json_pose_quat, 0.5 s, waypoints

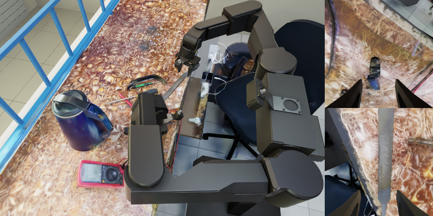R 333 -325 58, 11 19 -98, 92 -39 3, 48. L 398 33 58, 9 6 -99, -50 87 1, 44. Camera 269 452 833, 13 -57 -81, -98 -21 -1
{"right": {"position": [0.333, -0.325, 0.058], "rotation": [0.050, -0.826, -0.552, -0.099], "gripper": 0.048}, "left": {"position": [0.398, 0.033, 0.058], "rotation": [0.053, -0.258, 0.964, 0.018], "gripper": 0.044}}

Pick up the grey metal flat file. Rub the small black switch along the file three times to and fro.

{"right": {"position": [0.341, -0.325, 0.049], "rotation": [0.048, -0.828, -0.550, -0.101]}, "left": {"position": [0.405, 0.032, 0.052], "rotation": [0.048, -0.271, 0.961, 0.012]}}
